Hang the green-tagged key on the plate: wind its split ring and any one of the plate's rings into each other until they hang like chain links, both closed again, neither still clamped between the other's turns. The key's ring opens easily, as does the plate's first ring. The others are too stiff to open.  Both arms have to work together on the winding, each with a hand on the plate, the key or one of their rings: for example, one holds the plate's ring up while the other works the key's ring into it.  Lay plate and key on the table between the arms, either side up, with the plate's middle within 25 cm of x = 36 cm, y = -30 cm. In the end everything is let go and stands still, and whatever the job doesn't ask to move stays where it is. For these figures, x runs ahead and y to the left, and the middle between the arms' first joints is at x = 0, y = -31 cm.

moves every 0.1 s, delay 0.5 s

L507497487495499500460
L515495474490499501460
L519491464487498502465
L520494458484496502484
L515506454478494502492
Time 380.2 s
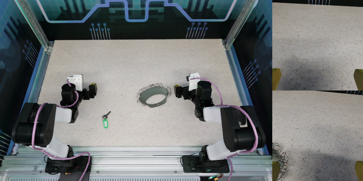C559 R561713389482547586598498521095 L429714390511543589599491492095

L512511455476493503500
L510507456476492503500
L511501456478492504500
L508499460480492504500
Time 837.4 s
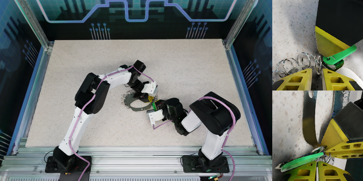C559 R522730371454552572475415546003 L518732374562573471461497408015

L494495498505499514500
L495494498505499513500
L497494498504499512500
L499493499504500510500
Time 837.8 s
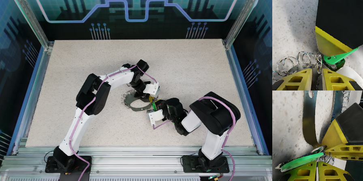C559 R522730371454552572475415546003 L517732374554580475461498408015

L502492502505500508500
L506491505505500504500
L509489505505500501500
L509490505505500500500
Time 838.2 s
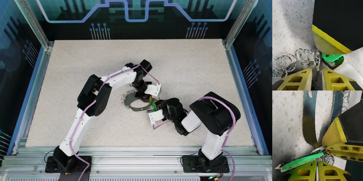C559 R522730371454552572475415546003 L516732373544587478461497408015

L508490506504500499500
L507489506504500498500
L507489506504500498500
L507489506504500498500
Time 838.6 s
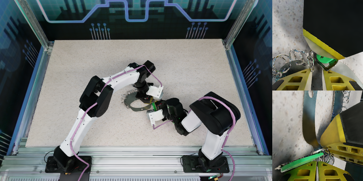C559 R522730371454552572475415546003 L516732372537591479460495408015

L507489506504500498500
L507490506503499498500
L505492505503499498500
L503494503
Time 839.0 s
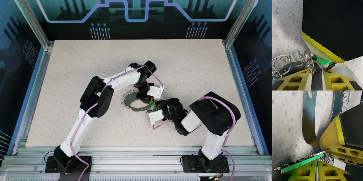C559 R522730371454552572475415546003 L516732372536591480460495408015

L502496502
L502496502
L502496502
L502496502
L502496502
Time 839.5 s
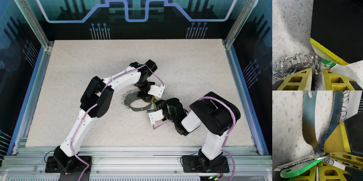C559 R522730371454552572475415546003 L518731373536591482460497408015

L502496502
L501496502
L501496501
L500497501
L500497500
L500497500
L500497500
L500497500
L500497500
L500498500
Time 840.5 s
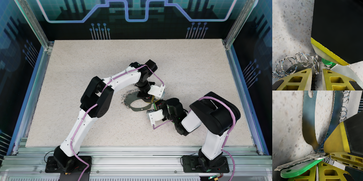C559 R522730371454552572475415546003 L518731373536591482461497408015

hold
hold
hold
L500500500499500500495
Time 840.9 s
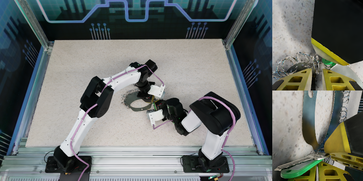C559 R522730371454552572475415546003 L518730373537591482461498408015

L500500500499500500495
L500500500499500500493
L500500500500500500495
L500500501500500500495
L500500501500500500495
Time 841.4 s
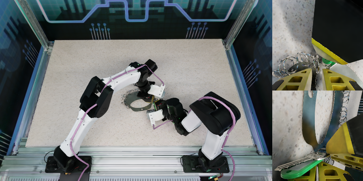C559 R522730371454552572475415546003 L518730373537591482461498408014

hold
hold
hold
L501500501500501500505
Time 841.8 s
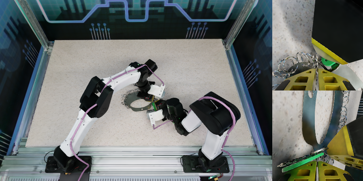C559 R522730371454552572475415546003 L518730373537591483461498408004

hold
hold
hold
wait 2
R500502499 L501502499
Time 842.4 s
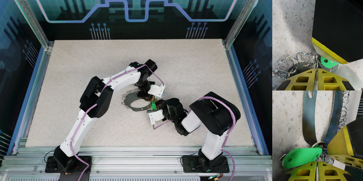C559 R522730371454552572475415546003 L518730373537591483461498408004

R500503499 L501503499
R500503499 L501503499
R500503499 L501503499
R500503499 L501503499
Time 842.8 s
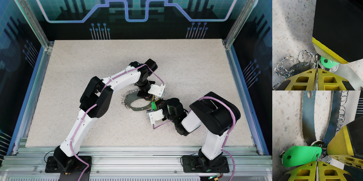C559 R522729371454551573475414545003 L518729374537592483461499408004

R500503499 L501503499
R500503499 L501502499
R500502499 L501502499
hold
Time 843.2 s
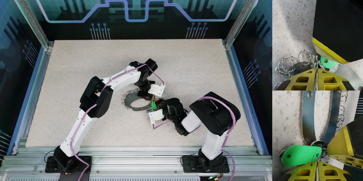C559 R522729371454551573475414545003 L518729374536592483461499408004

hold
hold
hold
hold
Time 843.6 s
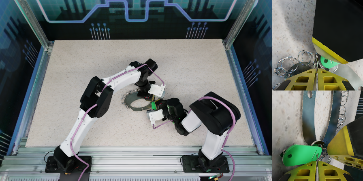C559 R522729371454551572475414545003 L518729374536592483461498408004

hold
hold
hold
hold
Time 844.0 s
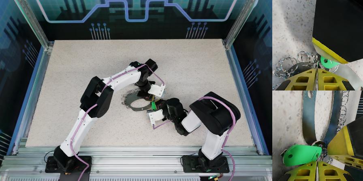C559 R522730371454552572475414545003 L518730374536591482460498408004

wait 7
L503498500499500496500
L506497500499501492500
L506497500497501489500
L508496498496502486500
L506496499497502485500
L506496499498502485500
L506496499498502486500
L506496499498502486500
L506496499498501486500
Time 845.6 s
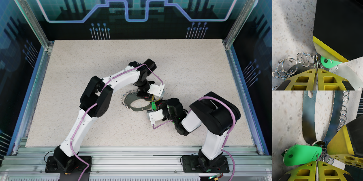C559 R522730371454552572475415546003 L518730374540589480461497408004

L505495498498501486500
L505495498498501486500
L505495498498502486500
L505495498498502486500
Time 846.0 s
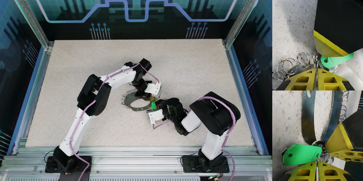C559 R522730371454552572475414545003 L518730374550583475461496408004

R500501499 L504495498498501486500
L504495498498501486500
R500501498 L504494498497501486500
R500502498 L504494498497501487500
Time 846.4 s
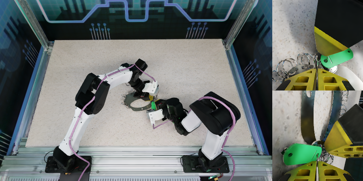C559 R522729371454552572475414545003 L517731374560575472461496408004

R500502498 L503495498496501486500
L503495498495501485500
R500501499 L504495497495501484500
L504495497494501484500
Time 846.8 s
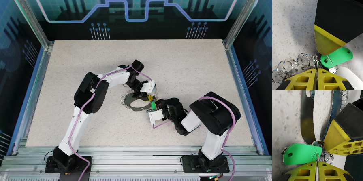C559 R522729371454552573475414545003 L518731374567567469460497408004

R500501499 L503495497493501484500
L503497497493501485500
R500501499 L502497497493501486500
L500500496493500489500
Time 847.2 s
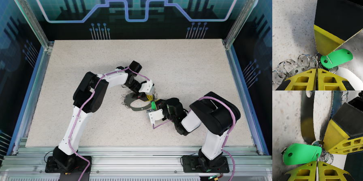C559 R522729371454552573475414545003 L518731374573561468460499408004

R500501499 L499503496494500492500
L499502496495500495500
L499502496495500496500
L499502496495500497500
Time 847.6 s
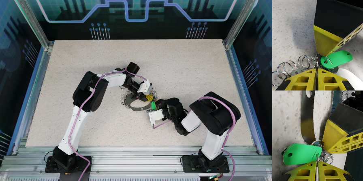C559 R522729371454552572475414545003 L518731374578552466460500409004

L499502496495500497500
L499502496495500497500
L499502496496500497500
L499502496496500498500
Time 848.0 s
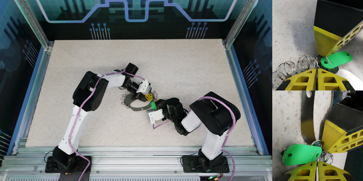C559 R522729371454552572475414545003 L518731374581547464459501409004

L499502496497500499500
L499502497
L499502497
L499502498
R502501500 L499502499
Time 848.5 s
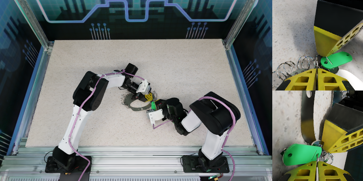C559 R522729371454552572475414545003 L518731374582545464459500409004

L499502499
L499502499
L499502499
L499502500
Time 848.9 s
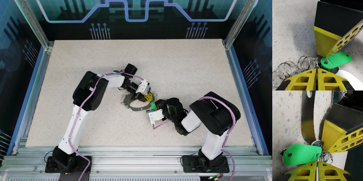C559 R522729371453552572475414545003 L518731374583543463460499408004

L499502499
L499502499
L499502500
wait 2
L500501500500499500514
L500501500500500500513
L500502501500499501507
L499503502
L500502502
L499502502
L498505501502499505500
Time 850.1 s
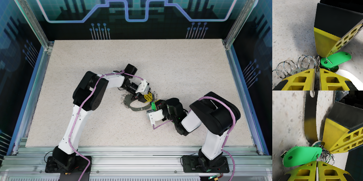C559 R522730370453552571474415546003 L517731373583542463459498409012

L496507501502499508500
L495507501504499510500
L495507502505499512500
L495507502506499515500
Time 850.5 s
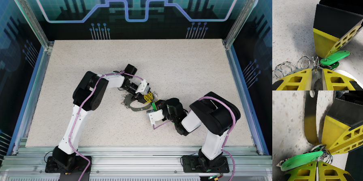C559 R522730370453552571474415546003 L517731373583541462460498409016

L494506502506499517500
L494505502507499518500
L493504502507499518500
L493503502508499519500
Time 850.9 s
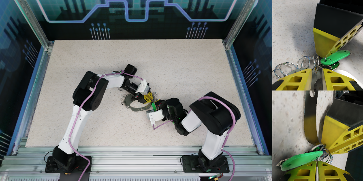C559 R522730370453552571474415546003 L517731373583542462460498409016

L492503502508499519500
L492503502509499519500
L492502503509500519500
L491502503509500519500
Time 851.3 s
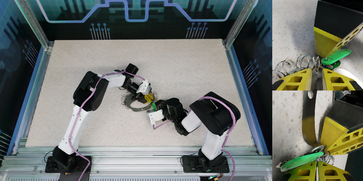C559 R522730370453552571474415546003 L518731373580547463460497409016

L491501502509500518500
L491501502509500518500
L491501502509500518500
L491500502509500518500
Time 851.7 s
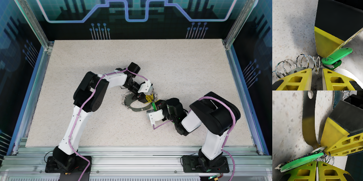C559 R522730370453552571474415546003 L518731373575556465460496408015

L490500501509500518500
L490499501509500518500
L490498501508500518500
L490498500508500518500
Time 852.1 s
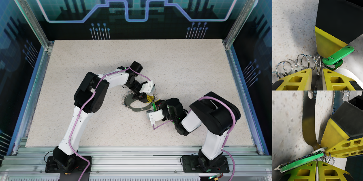C559 R522730370453552571474415546003 L518732373570564467461496408015

L490498500507500518500
L490497500507500518500
L490497499507499518500
L491496499506499517500
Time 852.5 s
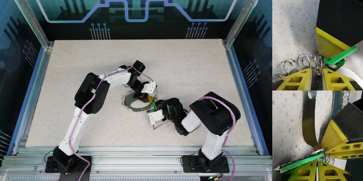C559 R522730370453552571474415546003 L518732373564571470461497408015

L492495498506499516500
L492495498505500516500
L494494498505500515500
L496493498504500513500
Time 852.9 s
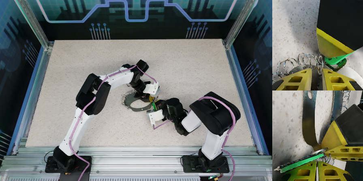C559 R522730370453552571474415546003 L518732374555579474461498408015

L497495499504500511500
L499496500504501508500
L501497500504501506500
L501497501503501504500
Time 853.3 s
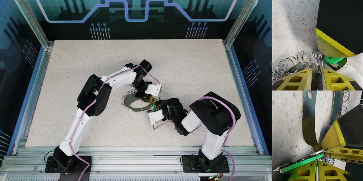C559 R522730370453552571474415546003 L517732374546586479462498408015

L500497501502501504500
L500497502502501503500
L500497501502501503500
L499497501502501503500
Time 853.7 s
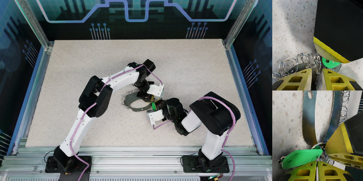C559 R522730370453552571474415546003 L518730373541589481461498408015

L499497501502501503500
L499497501502501503500
hold
hold
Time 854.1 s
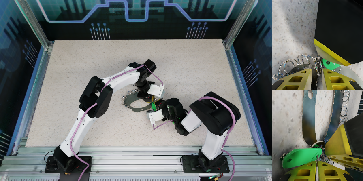C559 R522730370453552571474415546003 L518730373540590481461498408015

hold
hold
hold
hold
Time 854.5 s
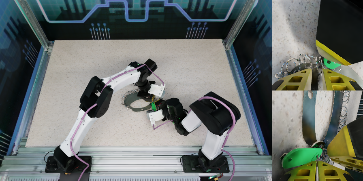C559 R522730370453552571474415546003 L518729374538591483461499408015

hold
hold
L502500499
L502500499
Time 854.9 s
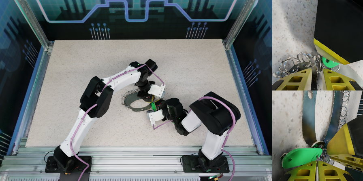C559 R522730370453552571474415546003 L518730373537591483461498408015

L502500499500500499495
L502500499500500499495
L502500499500500499493
L501500499500500499494
L502500499500500499495
L501500499500500499495
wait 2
L501500499500500499505
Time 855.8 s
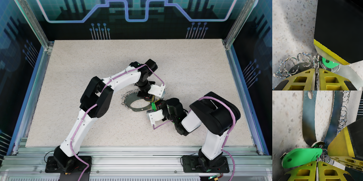C559 R522730370453552571474415546003 L518730373537591483461498408006

hold
hold
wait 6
L504499499499501496500
L507497500498502493500
